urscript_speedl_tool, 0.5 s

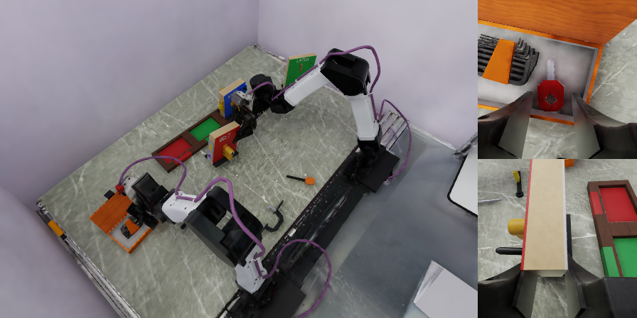R -21 847 638, -72 15 -67, -68 3 73, 30. L -276 911 374, -58 77 26, 42 1 91, 49. Camera 939, 0 84 54, 100 0 0

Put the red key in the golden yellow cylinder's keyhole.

speedl(in_tool([0.001, 0.000, 0.000, 0.00, 0.00, 0.00]), a=5) # right
rq_move(255) # right
speedl(in_tool([0.003, -0.001, 0.001, 0.01, 0.01, -0.01]), a=5) # left
rq_move(234) # left
